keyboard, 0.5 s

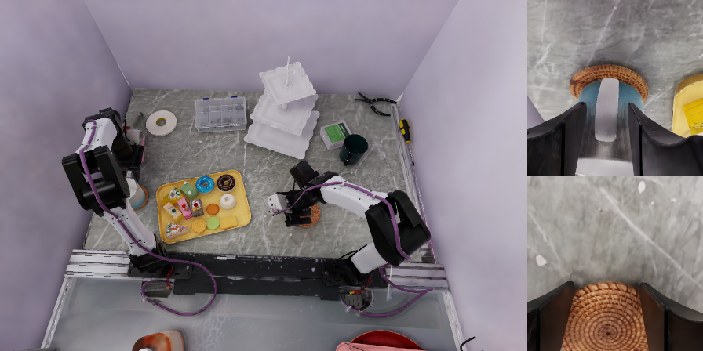R 105 953 343, -50 86 -13, -30 -4 95, 65. L -445 908 465, -4 100 -3, 100 5 2, 40. Camera 972, 1 89 46, 100 -1 0

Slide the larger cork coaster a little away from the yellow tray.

R> d61 w29 i1 l3 x1
